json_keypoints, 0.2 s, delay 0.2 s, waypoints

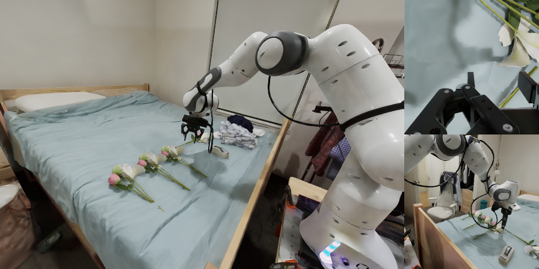R 692 -182 111, 12 8 -99, 86 49 14, 58. Camera 192 477 537, 48 -77 -42, -82 -57 10
{"arm": {"points": [677.7, -191.6, 229.4, 658.6, -200.8, 105.1, 725.3, -162.8, 116.2]}}

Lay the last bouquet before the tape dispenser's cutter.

{"arm": {"points": [744.7, -241.1, 225.5, 728.3, -239.7, 99.4, 809.5, -253.8, 116.8]}}
